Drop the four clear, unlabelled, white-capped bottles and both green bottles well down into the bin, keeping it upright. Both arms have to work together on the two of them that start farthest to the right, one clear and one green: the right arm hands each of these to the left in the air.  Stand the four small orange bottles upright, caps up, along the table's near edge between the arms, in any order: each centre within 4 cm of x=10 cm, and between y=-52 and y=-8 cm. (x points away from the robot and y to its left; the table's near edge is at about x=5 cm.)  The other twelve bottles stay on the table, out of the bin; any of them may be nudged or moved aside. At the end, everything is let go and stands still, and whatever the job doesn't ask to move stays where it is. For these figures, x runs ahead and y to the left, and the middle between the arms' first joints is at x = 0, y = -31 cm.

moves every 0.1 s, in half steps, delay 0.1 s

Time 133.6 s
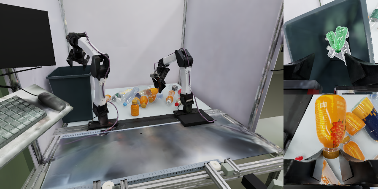C522 R524622566452574453431501572039 L377564541476572565595530502086

R504492502
R504500502
R502504504
R502504504
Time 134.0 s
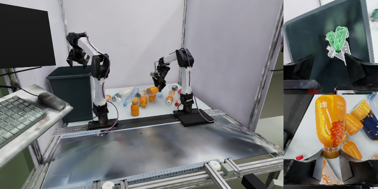C522 R524620566452574454430500572039 L377564541476572565595530502086

R502504504
R502504504
R500504504
R500504504
R500504502
R500504502
R500504502
R497502490510488497490
R495502478523478491490
R494498470533470490490
R492494461541464489490
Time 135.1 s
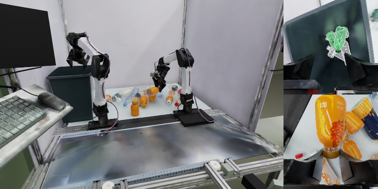C522 R524620566456578456427498569039 L377564541476572565595530502086

R499496460541464489490
R504504464541466487490
R506508468541468485490
R506508472543468487490
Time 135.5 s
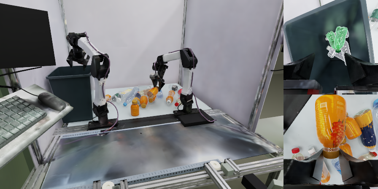C522 R522617560466588465416488552039 L377564541476572565595530502086

R504504474545468489490
R505502478547470491490
R505502480547470491490
R505502482549472493490
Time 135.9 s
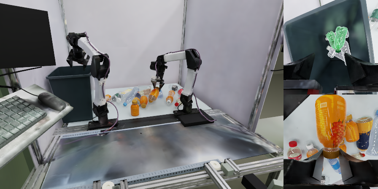C522 R522616555476595479407483533039 L377564541476572565595530502086

R503500486548472495490
R503500488550472495490
R503500490550474497490
R501500490550474497490
